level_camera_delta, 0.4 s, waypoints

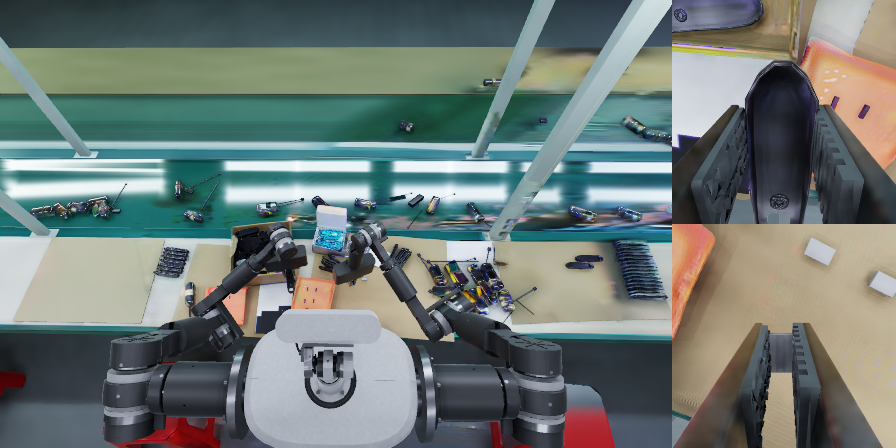R 38 1266 584, -6 100 -1, 92 6 39, 10. L -186 1214 598, 1 100 0, 98 -1 19, 26. Camera 1343, -1 83 55, 100 1 0

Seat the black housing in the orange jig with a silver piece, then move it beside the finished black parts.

R521496493498542501492 L540540446500536501489
